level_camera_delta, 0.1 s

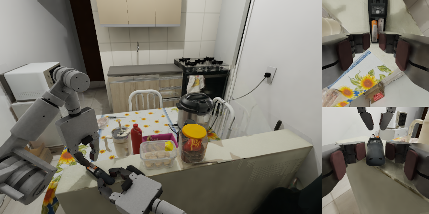R -263 646 480, -83 17 54, 55 4 83, 40. L -355 615 543, 0 100 0, -54 0 -84, 30. Base. Camera 666, 0 48 88, 100 0 0

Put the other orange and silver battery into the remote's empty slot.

R500500500500500500499 L500500500500500500498 B500500500
